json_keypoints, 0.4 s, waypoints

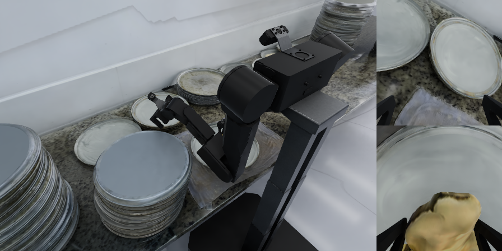R 230 -4 77, -3 41 -91, 100 1 -3, 76. L 438 235 219, 76 1 -65, 31 -89 35, 99. Camera -329 640 892, 61 -45 -66, -59 -80 0
{"right": {"points": [232.7, -52.7, 187.0, 181.9, -4.2, 78.6, 277.3, -3.7, 76.2]}, "left": {"points": [347.2, 234.1, 297.6, 456.5, 182.7, 239.7, 419.4, 288.2, 198.6]}}

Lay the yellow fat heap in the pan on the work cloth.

{"right": {"points": [237.2, -4.0, 155.3, 190.3, 16.0, 37.3, 282.9, 16.5, 36.9]}}
